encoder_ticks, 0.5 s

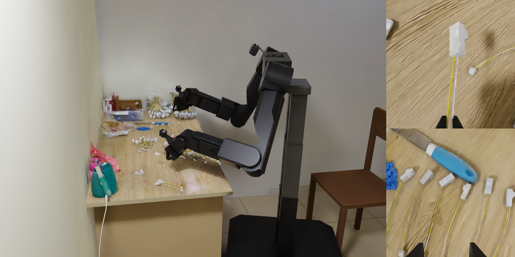R joints -26 12 6 -88 -4 -49 69, 531 -351 128, 59 -37 -71, -67 -72 -17, 32. L joints 17 -37 -25 97 50 0 -55, 460 222 78, 53 -39 -75, -42 -89 17, 4. Camera 123 1777 798, 13 -93 -34, -99 -14 0
1757,2184,2118,1051,2002,1492,2830,32,2236,1631,1762,3149,2615,2050,1419,4

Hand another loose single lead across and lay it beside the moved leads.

1740,2213,2113,1156,2050,1460,2883,34,2171,1540,1776,3176,2595,2029,1423,0
